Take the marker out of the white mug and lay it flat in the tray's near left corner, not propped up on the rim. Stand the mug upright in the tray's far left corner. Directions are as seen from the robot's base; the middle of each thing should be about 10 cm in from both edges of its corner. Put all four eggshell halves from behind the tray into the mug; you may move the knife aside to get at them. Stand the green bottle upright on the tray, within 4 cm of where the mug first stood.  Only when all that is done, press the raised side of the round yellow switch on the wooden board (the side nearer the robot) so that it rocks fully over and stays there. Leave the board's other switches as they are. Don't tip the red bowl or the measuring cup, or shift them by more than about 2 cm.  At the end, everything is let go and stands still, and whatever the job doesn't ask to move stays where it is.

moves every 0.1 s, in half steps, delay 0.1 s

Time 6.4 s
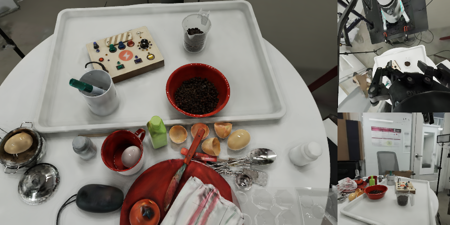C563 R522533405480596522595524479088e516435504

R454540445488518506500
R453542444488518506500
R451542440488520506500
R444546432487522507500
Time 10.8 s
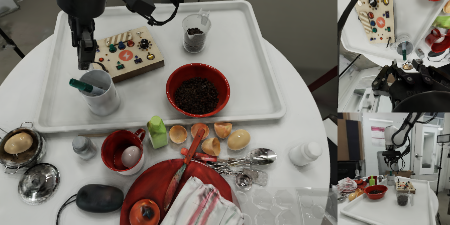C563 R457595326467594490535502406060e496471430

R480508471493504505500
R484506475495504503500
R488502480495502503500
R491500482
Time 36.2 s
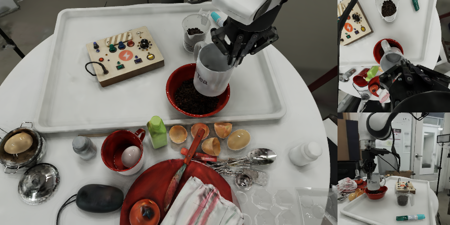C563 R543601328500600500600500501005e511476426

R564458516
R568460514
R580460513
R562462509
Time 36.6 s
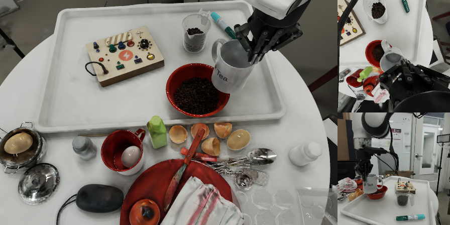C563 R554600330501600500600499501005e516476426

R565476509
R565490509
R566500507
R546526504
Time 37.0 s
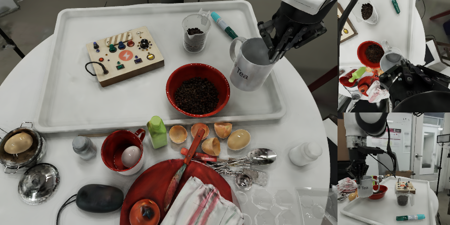C563 R565602331501600499600499502005e520478425

R521542499
R498550496
R488540490
R487530487
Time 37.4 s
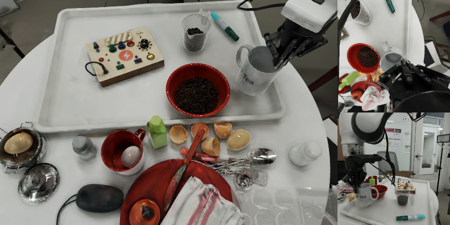C563 R568612333501600501600499502005e523484423

R493516487
R496506486
R497498487
R499492489
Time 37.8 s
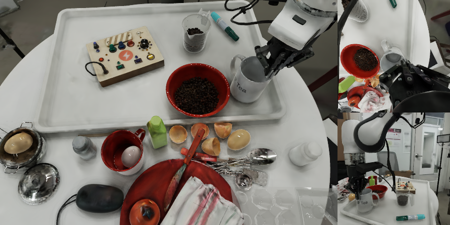C563 R567619333501600501600499501005e523488421

R499490489
R498490490
R498494493
R497500495
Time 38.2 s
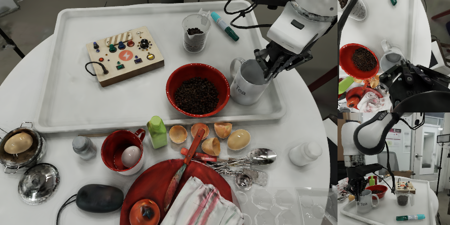C563 R567620332501600501600499501005e524490421

R497502495
R497502495
R497502495
R497502495
R497502495
R497502495
R495502496
R495502496
R495502496
R497502497
R497502497
R497502497
R496502499
R496502499
R496502499
R496502499
R496502499500500500524
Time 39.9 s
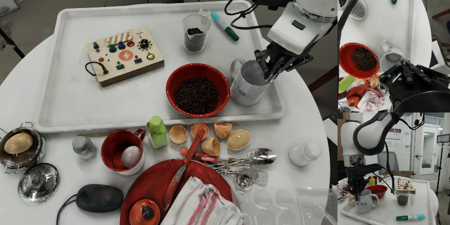C563 R567620331500600500600500501005e524490420

R496502499500500500524
R496502499500500500523
R500494500500500500514
R506484499
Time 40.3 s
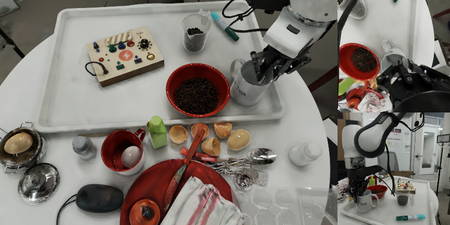C563 R566623331500600500600500500030e524491420

R506480499
R505482504
R502486507
R498490509
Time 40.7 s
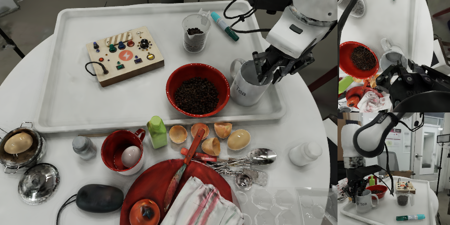C563 R567621330500600499600500501030e524491420

R497492510
R496496512
R497498513
R498470512
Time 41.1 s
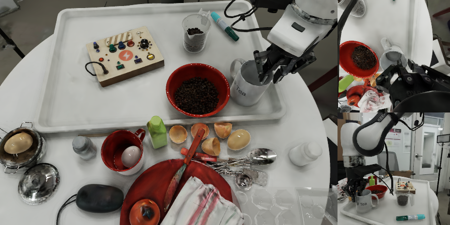C563 R567621330500600499600500501030e524490421

R498442509
R484406497
R469382491
R444404480500502497500
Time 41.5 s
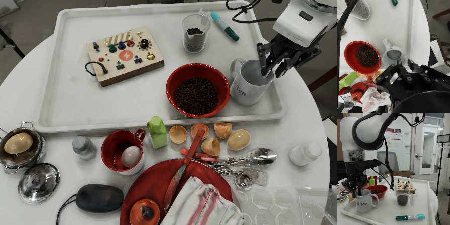C563 R565611329499600499600502501030e523485422

R425436475
R415470472498500496500
R440496482
R444502478
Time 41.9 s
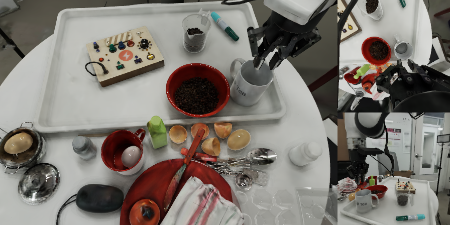C563 R553601325498600498600502500030e518479424

R444500470498500496500
R436494461497502495500
R449494464495502496500
R443492459494502495521
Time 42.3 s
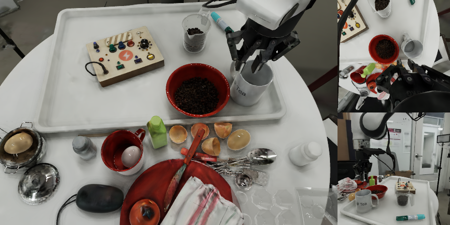C563 R543601322498600498600502500030e514479424

R440490454494500495521
R429488448494500495518
R445492453494500495509
R441494452495502496500
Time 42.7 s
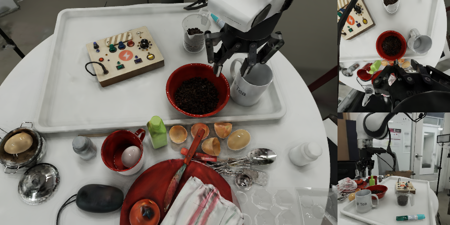C563 R533598318498600496600502499050e510479424

R438498450495502496500
R429498445494502498500
R445504453
R441506452
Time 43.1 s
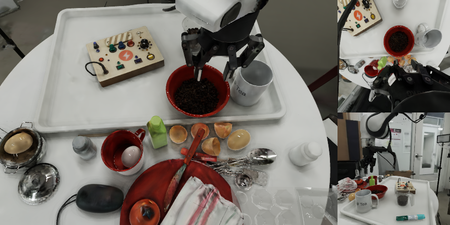C563 R523596313498600493600502498050e506480424

R436508449497500495500
R427506441495500496500
R443510449
R443514449
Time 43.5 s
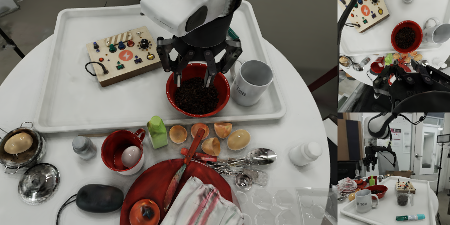C563 R513594309498600492600502498050e503482423

R448518450
R448520450
R451520453497500495500
R458522456497500495500
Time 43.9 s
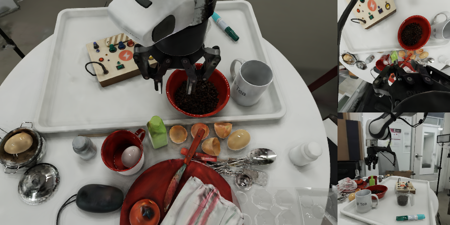C563 R505594305498600492600502498050e501486422

R466522462
R474522466
R479522468
R481520469
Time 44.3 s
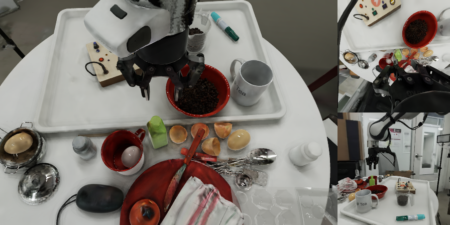C563 R500596302499600491600501498050e499489421

R483520471
R480520471
R480520474
R486520476
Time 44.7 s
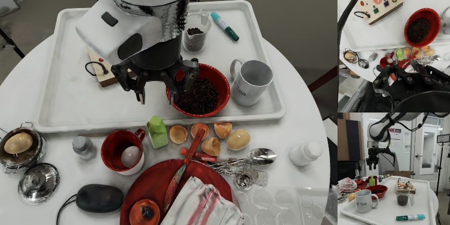C563 R498596301499600491600501498050e498492420

R489518478
R495516481
R495514483
R495514483
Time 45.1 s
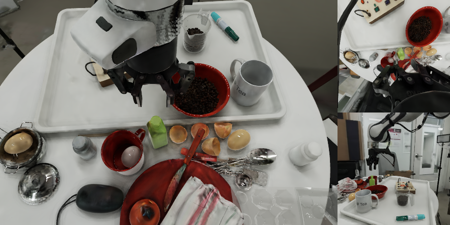C563 R497597300499600491600501498050e498494419

R497514485
R497512485
R496508486
R498502490
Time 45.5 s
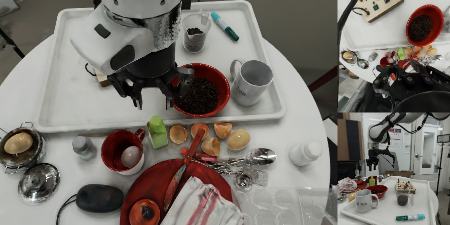C563 R497599299500600491600499498050e498496419

R499496494
R501494498
R503494500
R502498501
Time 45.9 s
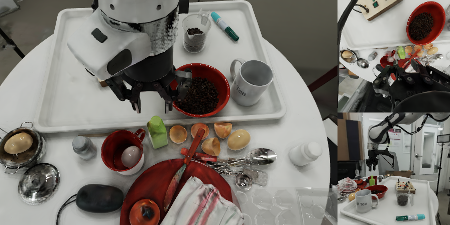C563 R497599298500600490600499498050e498497418

hold
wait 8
R502520501
R503540500
R503560497
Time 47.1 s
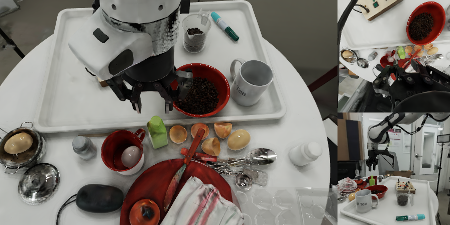C563 R497600298500600491600500498050e498498418

R502572491
R501566483
R500556477493502502500
R500546472492502501500
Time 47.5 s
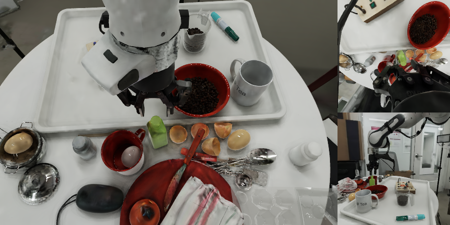C563 R497610301500600494600500498050e499503417

R498538470492502501500
R497524472492502501500
R497514475492500501500
R497506475492500501460
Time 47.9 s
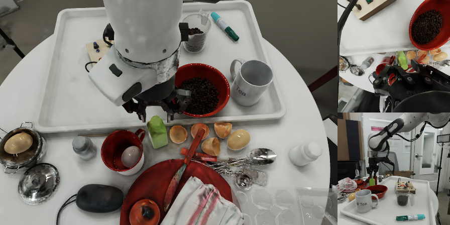C563 R498614300500600493600500497050e499507416

R498502478492500501460
R499502479493500502460
R498502480493500502462
R498504483494500501472
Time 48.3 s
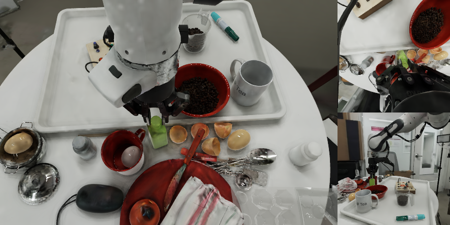C563 R498614298500600492600500497021e500508416

R499504489496500502479
R497504495497500500480
R497504497499500502480
R497504500500500500480
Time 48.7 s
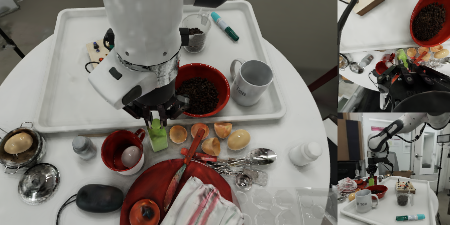C563 R498614297500599490600500497020e500509416

R499504502
R497504503
R497504503
R499504504
R497484503
R499464502
R497440503
R497416503
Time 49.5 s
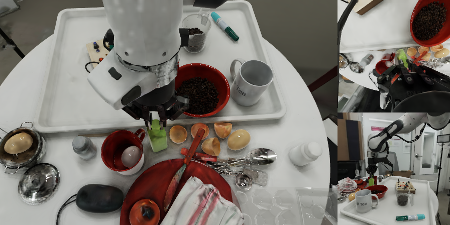C563 R497613296500599489600500497020e500508416

R498378506
R502350514
R484348539507500501490
R468354562508500499490
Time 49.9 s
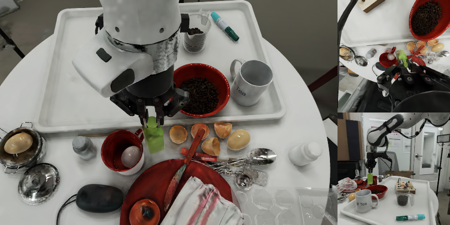C563 R496598292498599486600501497020e499501418

R449398582510500498490
R437438598511500496490
R434466604511498493490
R462480585508498493490
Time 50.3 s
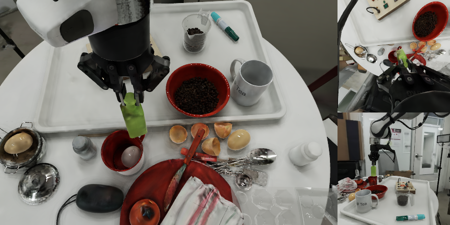C563 R484588299496599488600503496020e495489422

R466480580505498494490
R467478579503496493490
R458474581502496494490
R469472570501498493490
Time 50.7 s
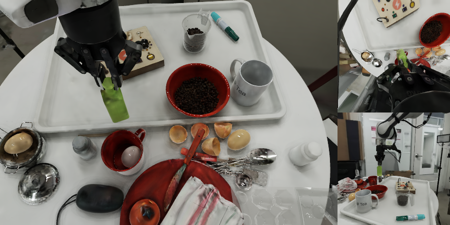C563 R475589307497599489600503497020e490483425

R465470572501498493490
R463472575501498493490
R455472582502498494490
R470472569502498494490
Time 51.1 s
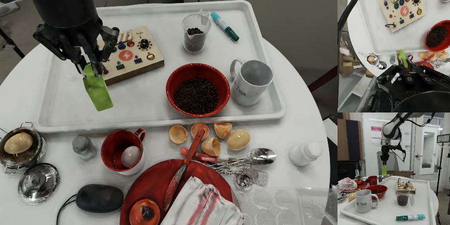C563 R466589314497599489600503496020e486478429

R476494565502498494490
R480516561501498493490
R482530557499498494490
R492548545499498494490
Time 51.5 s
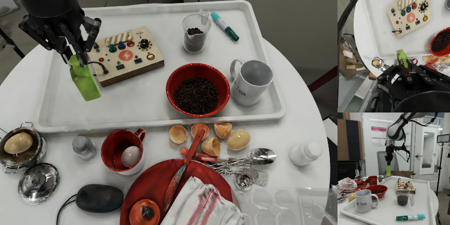C563 R459592321497599490600502496020e483476432

R502560532
R512564520
R514554511
R511544509
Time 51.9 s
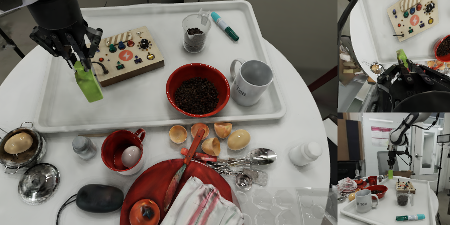C563 R458603324499599490600501496020e481479431

R506532505
R505524504
R504516501
R504512498
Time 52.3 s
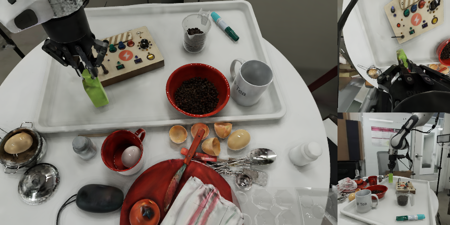C563 R459610325500599490600500496020e480482429

R503504497
R503502497
R501502496
R501504498
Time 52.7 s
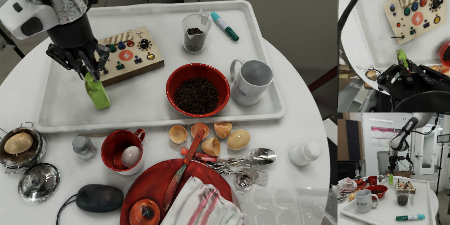C563 R459612325500599490600500496020e480484429

R501506498
hold
hold
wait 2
R503500500500498500522
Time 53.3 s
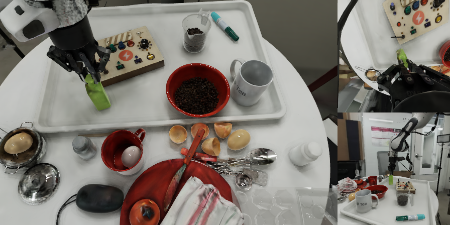C563 R459613325500599490600500497020e480485428

R502500501500498500522
R502500501500500500522
R500498500500500500514
R500492497500500500505
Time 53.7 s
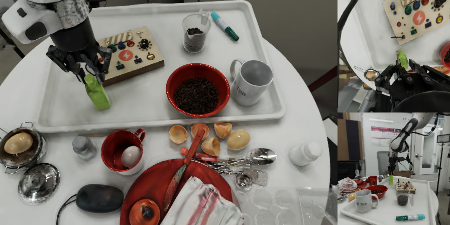C563 R459615325500599490600500497042e480485428

R500490497
R498490499
R502492501
R502494504
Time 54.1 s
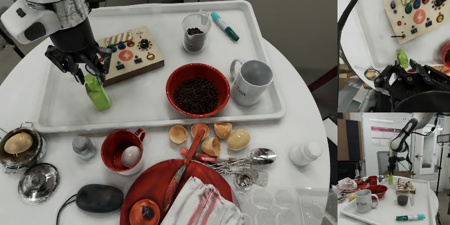C563 R459614324500599489600500497042e480485428

R502496504
R502496504
R502496504
R502468504
R502440504
R528424491
R556418481
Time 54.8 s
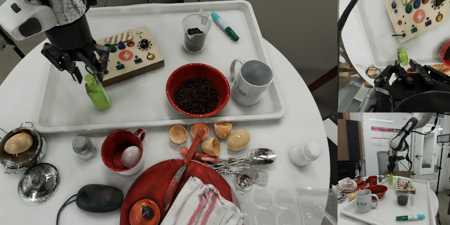C563 R458608323499599489600501498042e481483428

R582450471501498498500
R594484466
R594514463
R563522473
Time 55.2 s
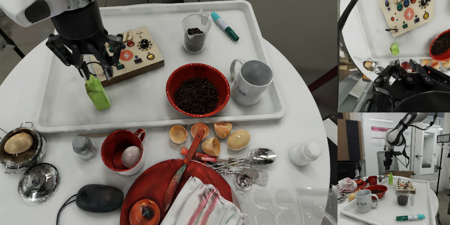C563 R471601318499599488600501501042e486480428

R555530467500504497487
R553532460500504497487
R562536452498504499490
R550530460
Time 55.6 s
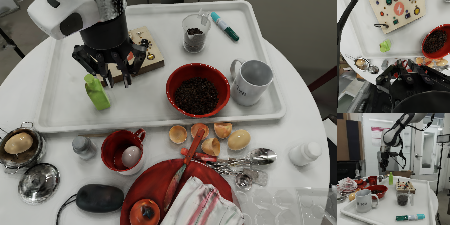C563 R480603313500599488600500502028e490483426

R555532457
R556534456
R563538448500504500500
R545532457
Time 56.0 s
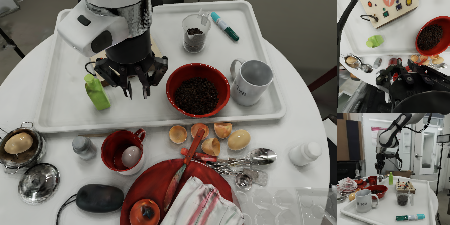C563 R491606308501599487600500503029e494488422

R543536460
R536536462
R533536462500506503500
R530534465500506503500
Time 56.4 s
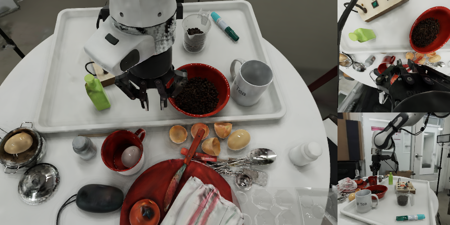C563 R498609304501599487600499504029e497493420

R527532470
R516526477
R509524479500506500500
R505524484500506500500
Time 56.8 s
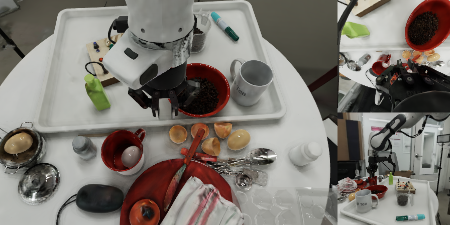C563 R503612301501599486600500504029e500498418

R505524484502506501500
R508524486502506501500
R513524484502506501500
R513524484502506501500
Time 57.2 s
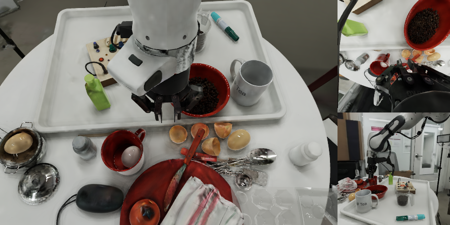C563 R504613299501599486600500504029e501501417

R507522488502506501500
R500518490500506500500
R495516493499506502500
R494514495502506501500
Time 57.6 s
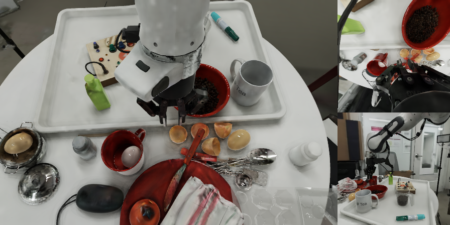C563 R506614298501599487600499504029e502503417

R494512495500506500500
R495512496500506500500
R497512497
R497510497
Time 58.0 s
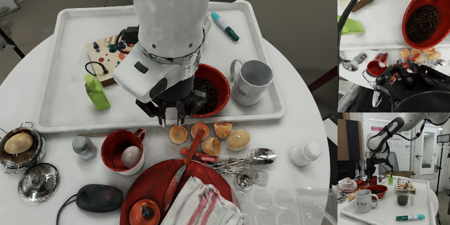C563 R505615298501599487600499502029e502504417

R498506499
R500500497
hold
hold
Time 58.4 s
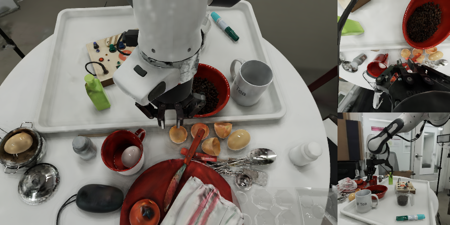C563 R505616297501599486600499501029e502506416

hold
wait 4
R499520502
R499542502
R499562502
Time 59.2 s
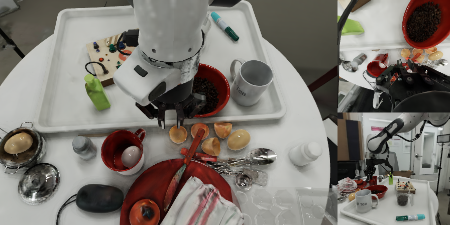C563 R505617298501599487600500501029e502507416

R500572497
R501570493
R500564487
R501550483
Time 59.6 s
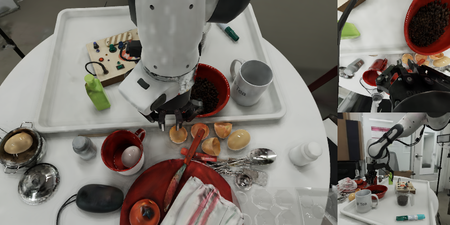C563 R505627300500599490600500501029e503513416

R501540480494500501500
R501532480494498501500
R499530482494498501500
R500522484
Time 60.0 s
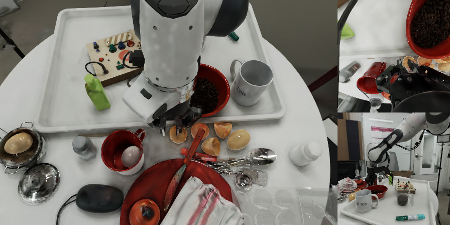C563 R505633299500599489600500501029e504519416

R497514487
R498506490496498499471
R498502490496498499471
R499500492496498499473
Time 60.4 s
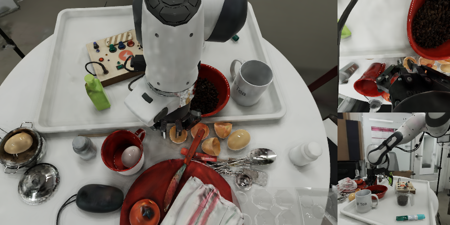C563 R505634299500599488600500500017e504522416

R499500492496498499483
R498502493497498500493
R500506497498498499495
R500506497498498499495
